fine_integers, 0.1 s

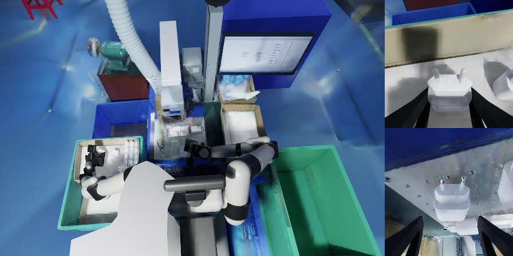R 371 -37 48, 47 -16 -87, 32 95 0, 59. L 410 552 -48, 81 -17 -56, -21 -98 0, 40. Camera -178 18 1226, 50 -3 -87, -7 -100 0
37104,-3674,4795,4189,25902,-1165,5884,41029,55188,-4824,26840,-2825,14159,4036

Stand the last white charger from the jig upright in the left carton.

37692,-3737,2764,4068,25995,-1083,5980,40970,54756,-5935,26809,-2809,14037,3596
